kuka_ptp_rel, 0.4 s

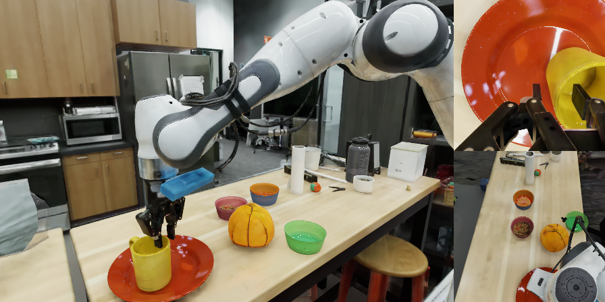R joints 31 28 11 -98 -6 126 23, 510 430 99, -2 0 -100, -36 93 1, 40. Camera -49 645 463, 78 -57 -24, -59 -81 -2

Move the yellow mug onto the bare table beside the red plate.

PTP_REL {A1 0.07, A2 -0.03, A3 -0.07, A4 -0.05, A5 0.08, A6 0.06, A7 -0.01}
GRIP(39.7)
